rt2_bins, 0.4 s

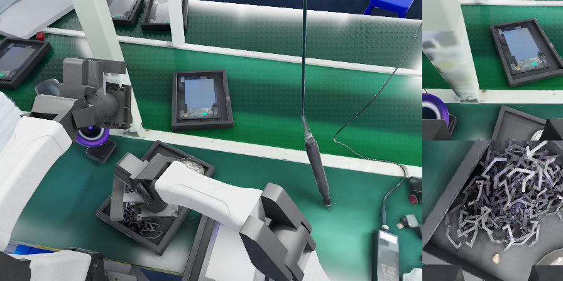R 200 129 61, 10 19 -98, 96 25 14, 20. L 342 276 237, 76 0 -65, 1 -100 1, 34. Camera -79 -24 771, 59 11 -80, 18 -98 0

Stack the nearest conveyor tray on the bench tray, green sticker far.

0 122 46 143 151 142 68 185 153 106 107 91 141 175 138
